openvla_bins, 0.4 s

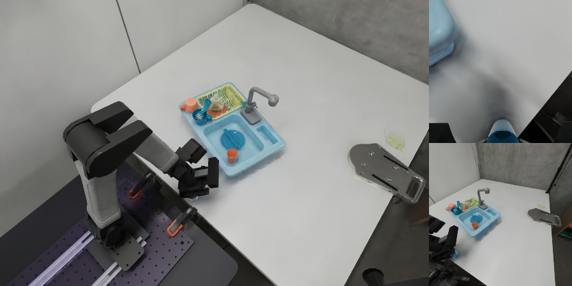R -79 169 889, 40 51 76, -2 84 -55, 38. Camera 897, 0 -54 -84

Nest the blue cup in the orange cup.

153 68 98 136 112 95 114
